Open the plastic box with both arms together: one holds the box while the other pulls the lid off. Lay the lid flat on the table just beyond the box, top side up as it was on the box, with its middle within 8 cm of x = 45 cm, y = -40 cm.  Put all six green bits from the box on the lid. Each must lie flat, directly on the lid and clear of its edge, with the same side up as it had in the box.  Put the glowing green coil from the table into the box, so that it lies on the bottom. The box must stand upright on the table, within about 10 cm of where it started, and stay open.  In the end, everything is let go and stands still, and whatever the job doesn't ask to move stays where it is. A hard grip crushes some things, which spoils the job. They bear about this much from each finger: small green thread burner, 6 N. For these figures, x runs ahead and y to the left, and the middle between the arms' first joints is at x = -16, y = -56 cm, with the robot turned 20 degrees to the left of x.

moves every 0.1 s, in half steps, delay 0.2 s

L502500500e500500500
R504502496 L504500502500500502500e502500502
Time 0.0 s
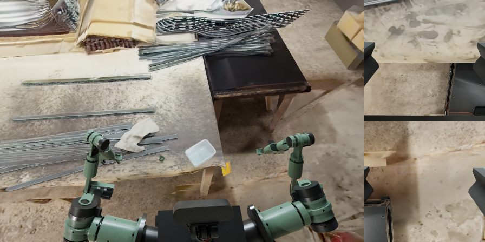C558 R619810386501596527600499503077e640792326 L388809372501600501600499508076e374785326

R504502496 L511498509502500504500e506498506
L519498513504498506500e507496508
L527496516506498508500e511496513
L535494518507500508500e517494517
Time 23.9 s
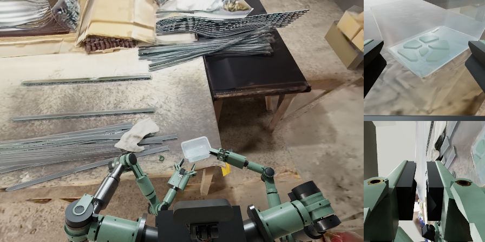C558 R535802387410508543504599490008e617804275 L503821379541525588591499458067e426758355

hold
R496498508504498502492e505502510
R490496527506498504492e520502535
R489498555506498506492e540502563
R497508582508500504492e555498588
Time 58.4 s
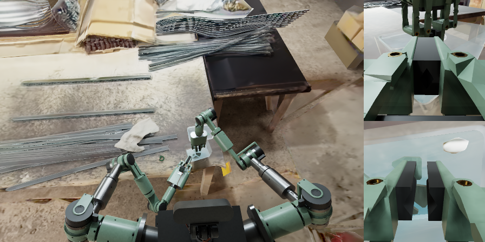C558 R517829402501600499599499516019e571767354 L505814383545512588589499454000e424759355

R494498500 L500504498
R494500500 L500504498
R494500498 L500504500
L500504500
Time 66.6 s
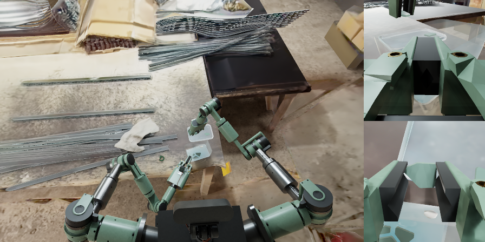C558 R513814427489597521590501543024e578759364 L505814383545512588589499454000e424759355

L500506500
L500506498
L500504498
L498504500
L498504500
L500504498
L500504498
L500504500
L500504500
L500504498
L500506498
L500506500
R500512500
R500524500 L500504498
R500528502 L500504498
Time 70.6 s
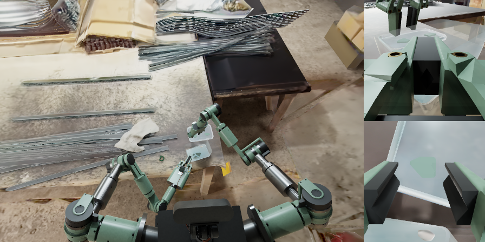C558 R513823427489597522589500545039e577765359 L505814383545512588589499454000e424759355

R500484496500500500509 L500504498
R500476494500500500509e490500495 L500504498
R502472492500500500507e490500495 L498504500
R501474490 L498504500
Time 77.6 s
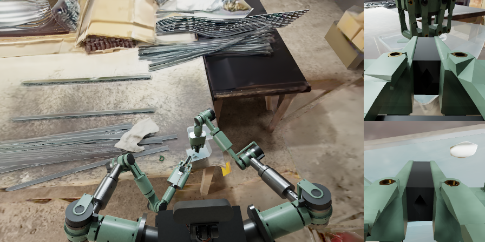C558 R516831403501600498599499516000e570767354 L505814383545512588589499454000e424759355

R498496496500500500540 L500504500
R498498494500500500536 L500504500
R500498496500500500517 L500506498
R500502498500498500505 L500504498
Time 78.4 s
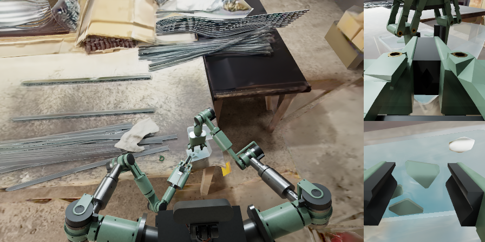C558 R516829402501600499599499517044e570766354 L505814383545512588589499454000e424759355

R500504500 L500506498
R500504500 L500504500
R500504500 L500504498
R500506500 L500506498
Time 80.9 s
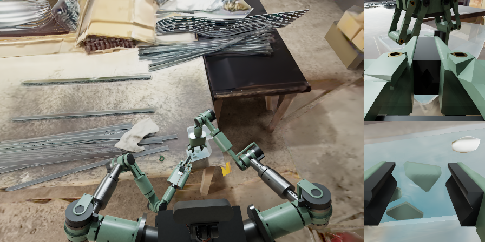C558 R516831402501600498599499517044e570768353 L505814383545512588589499454000e424759355

R500508500500502500495 L500504498
R500502500500500500495 L500504498
R502502500500500500495 L500506498
R500502498500500500490 L500506498
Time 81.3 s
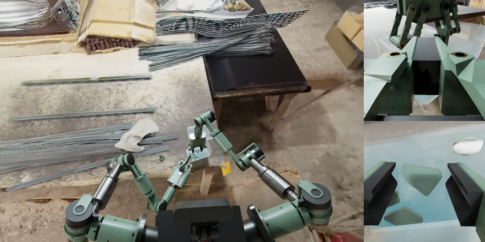C558 R516833402501600499599499517042e570768353 L505814383545512588589499454000e424759355

R500500498500500500495 L500504498
R500500500500500500490
R502506494498500500490 L500504500
R502500498500500500495 L500504500
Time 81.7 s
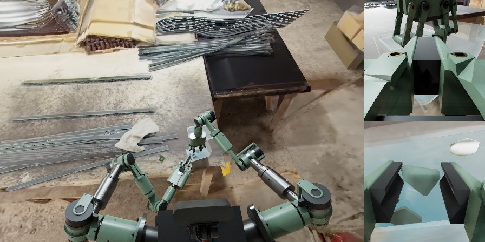C558 R516832402501600499599499517033e570768353 L505814383545512588589499454000e424759355

R504504496500500500490 L500504498
R500500498500500500495 L500506498
R500500498498500500495 L500506498
R502492498498500500495 L500504498
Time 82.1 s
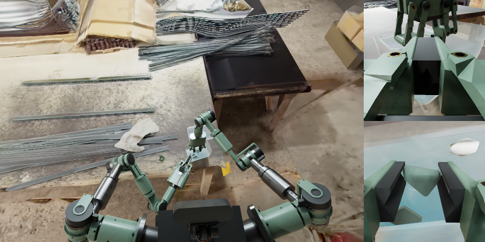C558 R516832402501600500599499517028e570768353 L505814383545512588589499454000e424759355

R500482498500500500505 L500504500
R500474500 L500504500
R500472502 L500506498
R500472502 L500506498
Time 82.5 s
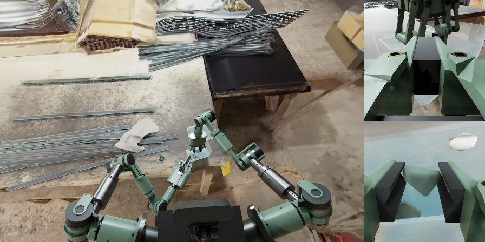C558 R516830401501600498599499517028e570768353 L505814383545512588589499454000e424759355

R500482500 L500504498
R500482500 L500504500
R500474502 L500504500
R498472504 L500504498
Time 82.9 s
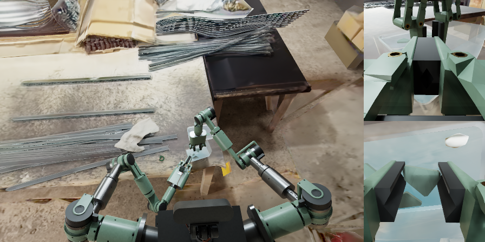C558 R516825402501600499598499517028e570766355 L505814383545512588589499454000e424759355

R498472502 L500504498
R500476502 L500506498
R500478502 L500506500
R500474502 L500504500
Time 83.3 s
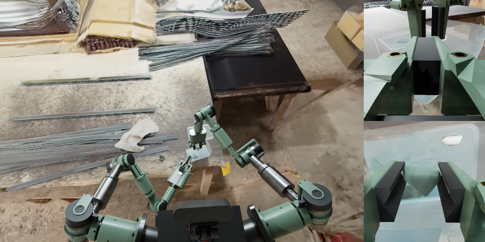C558 R516820402501600499598499517028e569763356 L505814383545512588589499454000e424759355

R498472502 L498504498
R500472502 L500504498
R500476502 L500504500
R500488502 L500506498
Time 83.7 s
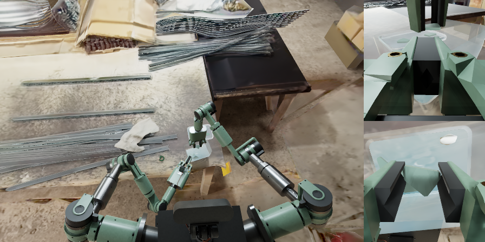C558 R516814402501600499598499517028e568761358 L505814383545512588589499454000e424759355

L500504498
L500504498
L500504500
L500504500
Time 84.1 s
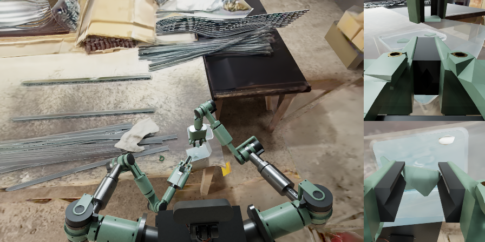C558 R516812403501600499598499517028e568760358 L505814383545512588589499454000e424759355

L500506498
L500506498
L500504498
L498504500
L498506500
L500504500
L502504498
L500504498
L500504498
R501502510502498502500e502500500 L500506498
R508504541506492506500e512502505 L500506498
R517506577511486509500e519500511 L500504500
R532508606517482511500e529502514 L500504500
R545508619519478511500e533504514 L500504498
R555508620522478507500e535502514 L500506498
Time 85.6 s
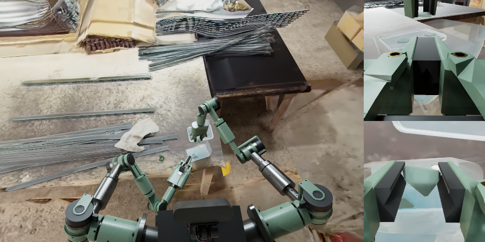C558 R518812415495600505596503526028e571760360 L505814383545512588589499454000e424759355

R557504610522482503500e533502514 L500506500
R551502587518486501500e525500510 L500504500
R533502552510492499500e516500505 L500504498
R515502519e506500502 L500504498
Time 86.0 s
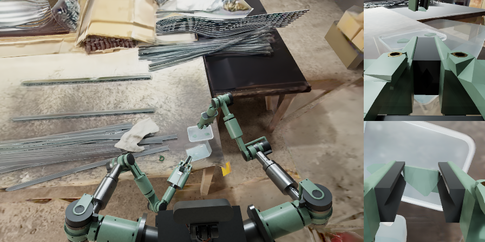C558 R529813439489597520591502542028e577760363 L505814383545512588589499454000e424759355

R502500504 L500504498
L500504498
L500506500
L500506500
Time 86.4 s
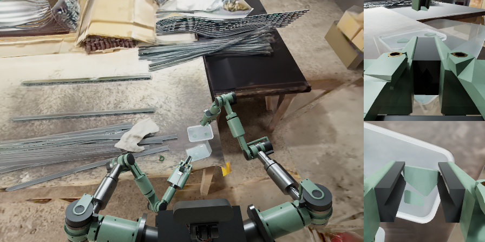C558 R532814444489597522590500544028e579760363 L505814383545512588589499454000e424759355

L500504498
L498504498
L498504500
L500504500
L500504498
L500506498
L500506498
L500504498
L500504500
R500512500 L500504500
R500524500 L500504498
R500528498 L500504498
R500528498 L500504500
R500522500 L500506500
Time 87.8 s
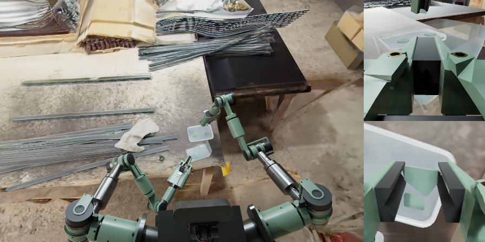C558 R532817444489597522590500544028e579761363 L505814383545512588589499454000e424759355

R500522500 L500506498
R500526500 L500504498
R500528500 L500504498
R500528500 L500504498
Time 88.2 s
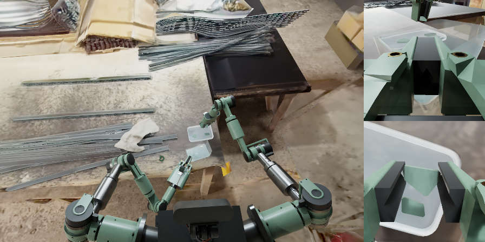C558 R532822444489597522590500544028e579762362 L505814383545512588589499454000e424759355

R500522500 L500504500
R500514498 L500504500
R500512500 L500504498
R500510500 L500506498
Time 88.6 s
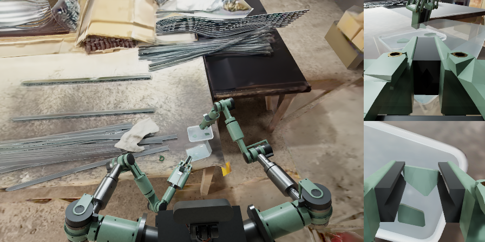C558 R532827444489597522590500544028e580764361 L505814383545512588589499454000e424759355

R500508500 L500504500
R502504500500502500514 L498504500
R500502498500502500510 L500504498
R500500498500500500507 L500504498
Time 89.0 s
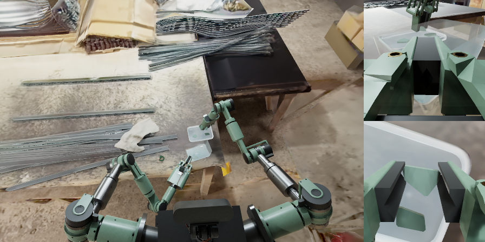C558 R532829444489597522590500544029e580764361 L505814383545512588589499454000e424759355

L500504500
L500504500
L500506498
R500490500 L500504500
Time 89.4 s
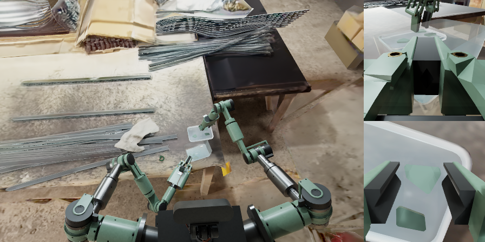C558 R532829444489597522590500543037e580765360 L505814383545512588589499454000e424759355

R500478500 L500504500
R498474498500500500506 L500506498
R496474496500500500506 L500504498
R496472494500500500505 L500504498
R496472494 L500506498
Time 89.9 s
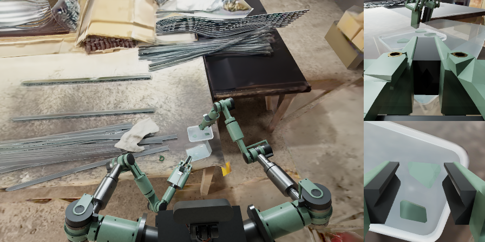C558 R531825443489597522590500544039e579764361 L505814383545512588589499454000e424759355

R496474494e490500495 L500504500
R498484496e490502493 L500504500
R496484494500500502508 L498506498
R496476492500500500508 L500504498
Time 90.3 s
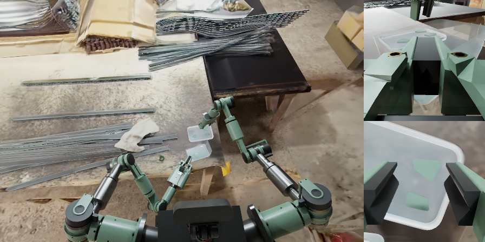C558 R531820442489597522590500543041e578763361 L505814383545512588589499454000e424759355

R496474494500500500506 L500504500
R496472494 L500506498
R496472492 L500504498
R498484496 L500504500
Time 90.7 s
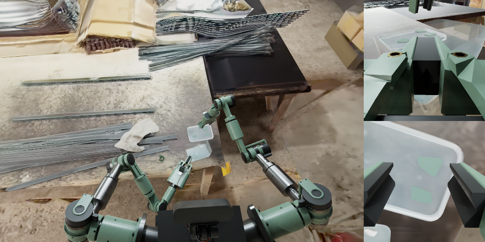C558 R530815441489597522590500543047e577762361 L505814383545512588589499454000e424759355

R500496500 L500506500
L500504498
L500504498
L500504500
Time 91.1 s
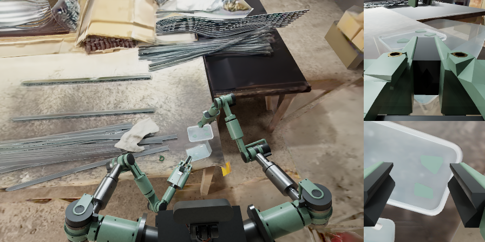C558 R530812440489597522590500544047e576762361 L505814383545512588589499454000e424759355

L500504498
L500506498
L500506500
L500504500
L500504498
L500504498
L500506498
L498506498
L498504500
R494500494e496502498 L500504500
R482502475496506500500e490502495 L500506498
R469504452490514501500e482500493 L500504498
R458504431486520501500e475498488 L500504500
R451504417482522499500e469498486 L500504500
R449502409482524497500e465496484 L500504498
